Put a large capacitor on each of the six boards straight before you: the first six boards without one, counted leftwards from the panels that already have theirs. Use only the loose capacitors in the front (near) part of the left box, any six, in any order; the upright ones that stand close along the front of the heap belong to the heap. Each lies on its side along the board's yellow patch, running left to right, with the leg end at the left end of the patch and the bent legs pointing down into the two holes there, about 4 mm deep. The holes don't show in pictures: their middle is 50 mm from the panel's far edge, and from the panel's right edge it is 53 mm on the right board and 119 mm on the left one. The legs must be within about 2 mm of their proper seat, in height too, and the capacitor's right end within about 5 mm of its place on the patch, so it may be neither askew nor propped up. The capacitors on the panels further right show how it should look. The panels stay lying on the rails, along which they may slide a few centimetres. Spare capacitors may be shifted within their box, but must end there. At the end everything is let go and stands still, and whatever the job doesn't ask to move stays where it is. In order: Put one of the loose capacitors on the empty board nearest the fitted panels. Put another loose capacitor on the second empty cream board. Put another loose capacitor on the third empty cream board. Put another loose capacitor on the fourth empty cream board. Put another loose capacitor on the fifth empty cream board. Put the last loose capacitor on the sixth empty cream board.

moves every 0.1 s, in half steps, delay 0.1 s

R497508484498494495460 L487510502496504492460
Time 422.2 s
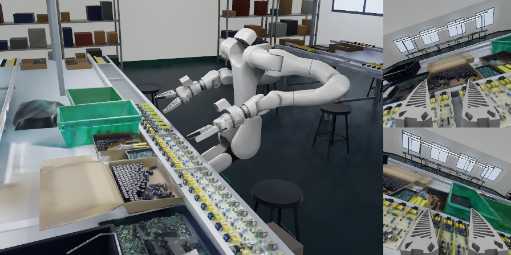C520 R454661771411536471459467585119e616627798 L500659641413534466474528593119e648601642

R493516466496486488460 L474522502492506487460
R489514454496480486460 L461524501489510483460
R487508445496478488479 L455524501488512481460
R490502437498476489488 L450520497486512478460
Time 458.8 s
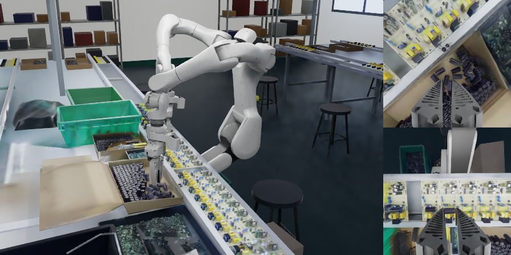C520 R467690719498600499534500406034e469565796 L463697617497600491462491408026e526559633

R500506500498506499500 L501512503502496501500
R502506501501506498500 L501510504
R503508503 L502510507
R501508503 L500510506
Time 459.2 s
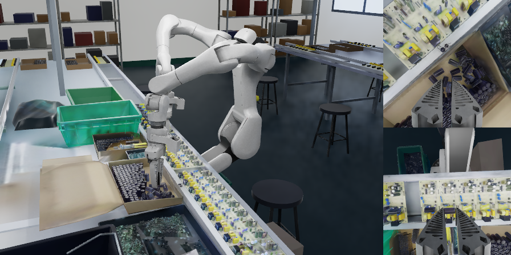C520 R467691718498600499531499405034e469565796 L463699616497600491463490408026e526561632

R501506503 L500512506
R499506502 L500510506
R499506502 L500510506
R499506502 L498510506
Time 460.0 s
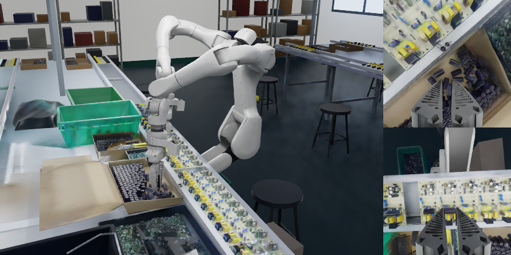C520 R467693718498600499530500405034e468567795 L463702616497600491463491407027e525563632

hold
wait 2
L499478502
L501460504
L502470507510500495500
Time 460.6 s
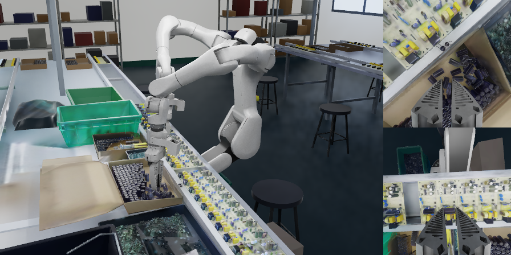C520 R467693718498600499530500405034e468567795 L463700616496600492463491407027e525562632

L501488509522500491500
L496496501515500494500
hold
L501502503
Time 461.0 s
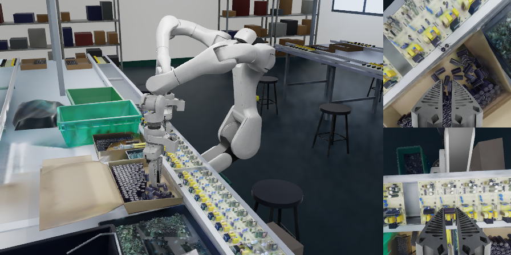C520 R467693718498600499530500405034e468567795 L463697617500600501463501407027e524562634

L501502503
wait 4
L500506500500502500500
L498510499500504500500
L499512497500506500500
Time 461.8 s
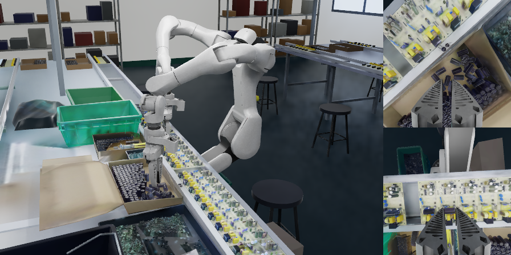C520 R467693718498600499530500405034e468567795 L463698617500600502462502407027e524562634

L499510497
L501510498
L501510498
L501510498
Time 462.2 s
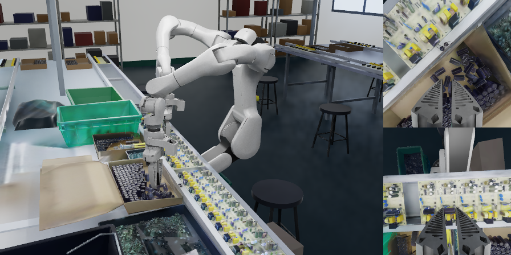C520 R467693718498600499530500405034e468567795 L463700617501600502460502408027e523563634

L499510497
L499512497
L498512499
L498512499
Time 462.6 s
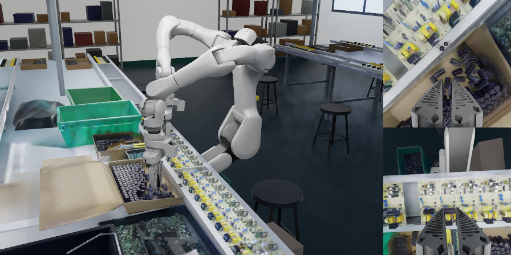C520 R467693718498600499530500405034e468567795 L463702617501600502460502408027e522565634

L496508501
L496508501
L497508501
L498508499
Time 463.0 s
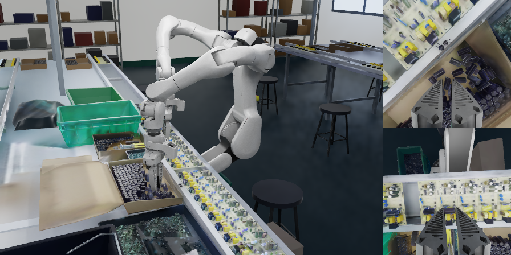C520 R467693718498600499530500405034e468567795 L463704617501600502460502408027e522566635

L499504497
L500500500
hold
hold
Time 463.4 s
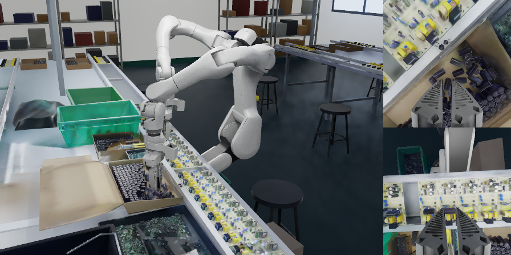C520 R467693718498600499530500405034e468567795 L463704617501600502460502408027e522566635

hold
hold
hold
hold
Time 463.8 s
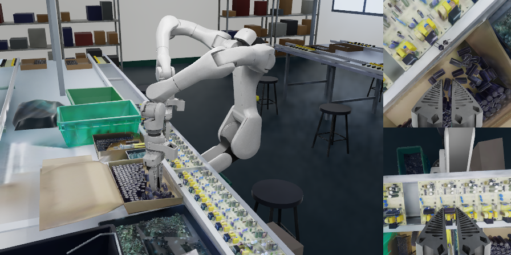C520 R467693718498600499530500405034e468567795 L463704616501600501460501408027e522566635

hold
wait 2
R497502501 L500500500500500500485
R496502501498498499500 L500500500500500500485
R496502501 L500500500500500500493
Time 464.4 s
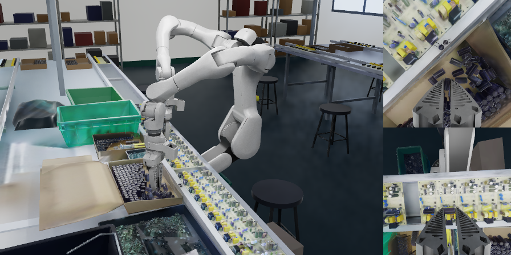C520 R466693718498600499530499405034e468567795 L463704617501600501460502408017e522566634

L500500500500500500495
R501506503 L500500500500500500495
R501508503 L500500500500500500495
R502508501 L500498500500500500505
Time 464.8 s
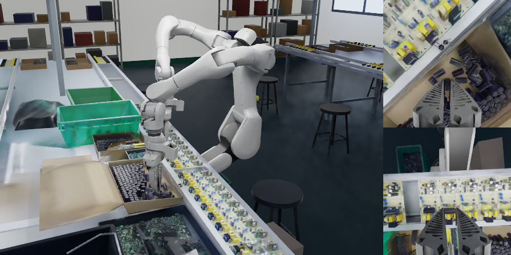C520 R466693718498600498530499405034e468567796 L463704617501600501460502408017e522566634

R502508501 L500496500
R502508501 L500496500
R501508503 L500494500
R501508503 L500496500
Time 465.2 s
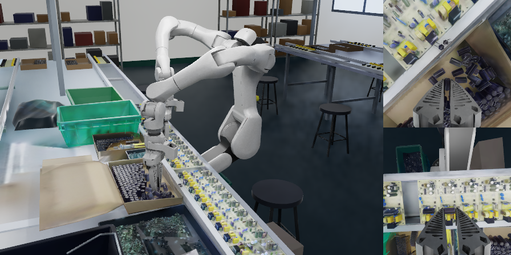C520 R466694718498600498531499405034e468567795 L463704617500600501460501408017e522566634

R502508501
R502508501
R500506500
hold
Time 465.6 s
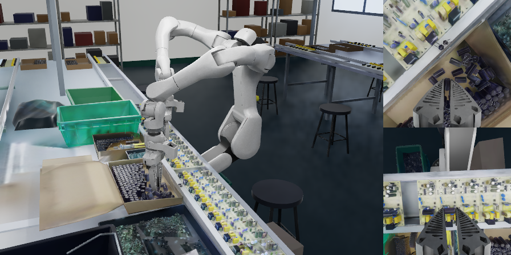C520 R467695718498600498531499405034e468568795 L463703617500600501460501408017e522565634

hold
hold
R499502502500500500520 L502478501
R499502502500500500520 L500458500
R500492500499500502513 L501440498502492501500
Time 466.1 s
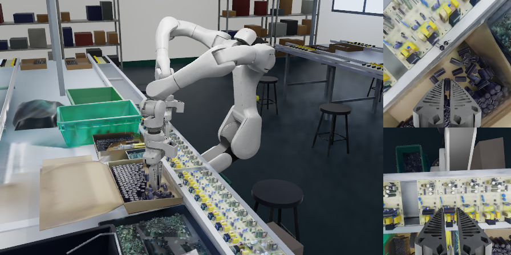C520 R466695718498600498531499405051e468568795 L463700617500600502460502408017e523563634

R500482500 L501432496502484501500
R501468503 L502446505506460502500
R503460503 L500466511508440503500
R506460496494510498500 L513482506508432501500
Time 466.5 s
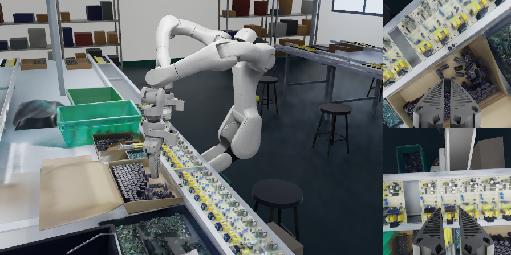C520 R466692719497600498530499405053e469566797 L461689619498600505479505402017e526559633

R506464489491518497500 L521490512511430500500
R500466481487526495500 L520492515511430498500
R501466473483530494500e507508541 L517490519511428498500e525488483
R503466467481534493500e505512540 L510486520514422496500e531480483
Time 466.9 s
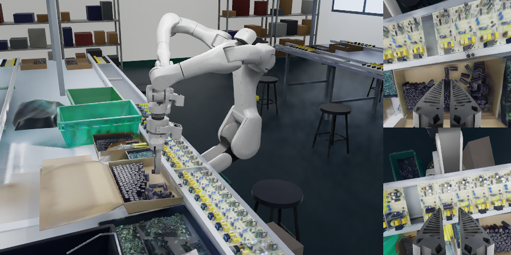C520 R467686717500600492516492402053e470564802 L463687623494599511523512403017e531559628

R505470468482536492500 L502480526515416499500
R506472466482534490500 L503480527517414495500e555476468
R504472463482534490500 L507482528517416493500
R504474459482534490500 L508486526515426493500
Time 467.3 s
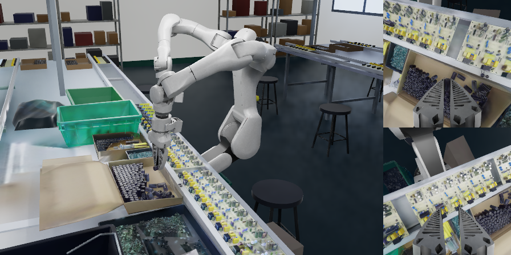C520 R467680710502598480491480402053e471566808 L463684629489598518568520430017e538556624

R504476459485534488500 L506488525515432494500
R506478460486534487500 L507490528515432493500
R506478460484532486500e499532515 L509490529518432491500
R506480460484532484500e499536515 L509490529518434489500e548506477
